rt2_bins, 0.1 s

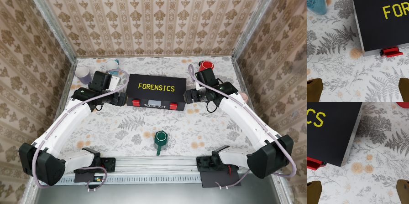R 290 -205 195, 52 6 -85, 20 -98 5, 81. L 293 196 200, 56 -17 -81, -31 -95 -1, 82. Camera -159 8 901, 51 0 -86, -1 -100 -1

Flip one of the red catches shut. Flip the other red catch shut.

0 129 127 129 127 126 130 8 128 128 128 129 128 128 8
